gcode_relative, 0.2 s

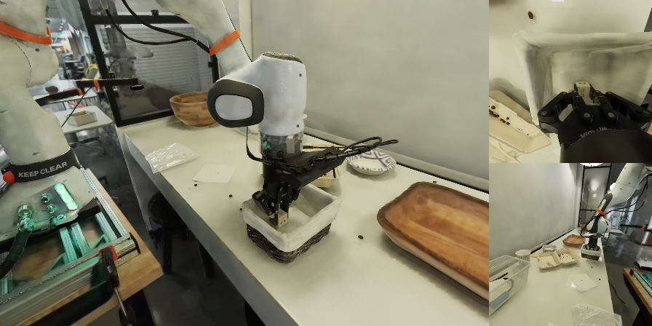R 360 -402 34, 0 0 -100, -100 8 0, 31. Camera 19 -688 405, 58 68 -46, 74 -67 -5

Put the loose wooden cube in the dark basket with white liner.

G91 G1 X0.0 Y0.0 Z0.0 A0.0 B0.0 C0.0 S0.2
